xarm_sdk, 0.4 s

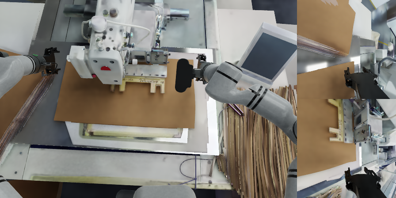R 549 -129 121, 56 0 -83, 83 -1 56, 62. L 555 410 121, 56 -1 -83, 83 -1 56, 61. Camera 116 42 881, 36 2 -93, 4 -100 0
right.set_servo_cartesian([549.0, -128.6, 120.6, 146.0, -0.1, 89.5])
right.set_gripper_position(844)
left.set_servo_cartesian([554.7, 410.5, 120.8, 146.0, 0.3, 89.4])
left.set_gripper_position(837)

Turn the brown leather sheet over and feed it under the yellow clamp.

finish()
